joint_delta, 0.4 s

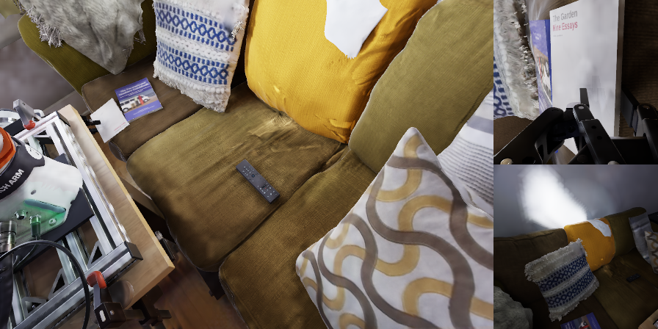R joints 112 93 -10 -70 -47 113 68, 87 483 159, 88 -17 -44, -43 8 -90, 36. Camera 253 -470 893, 21 44 -87, 77 -63 -13

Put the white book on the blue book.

R508406503393484507508464
